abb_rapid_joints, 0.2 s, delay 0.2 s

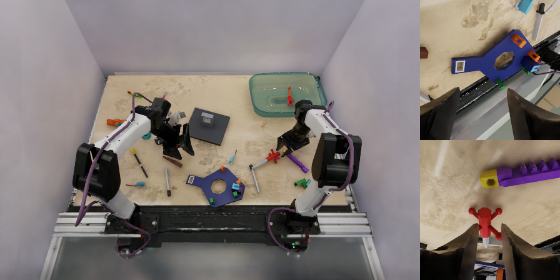R joints -6 101 70 -60 -2 54, 288 -295 57, -3 4 -100, -86 -51 0, 32. L joints -20 94 70 -55 35 -21, 241 105 128, -5 -60 -80, -2 -80 60, 62. Camera -155 12 954, 48 0 -87, 0 -100 0
T_ROB_R: MoveAbsJ [-5.7,100.9,69.6,-59.7,-2.2,53.9], vmax, fine, tool0;
T_ROB_R: g_MoveTo 31.8;
T_ROB_L: MoveAbsJ [-19.6,93.5,69.5,-54.5,35.1,-20.8], vmax, fine, tool0;
T_ROB_L: g_MoveTo 62.3;

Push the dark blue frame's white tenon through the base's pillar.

T_ROB_R: g_MoveTo 32.3;
T_ROB_L: MoveAbsJ [-30.5,91.8,68.2,-57.8,23.5,-44.4], vmax, fine, tool0;
T_ROB_L: g_MoveTo 62.4;
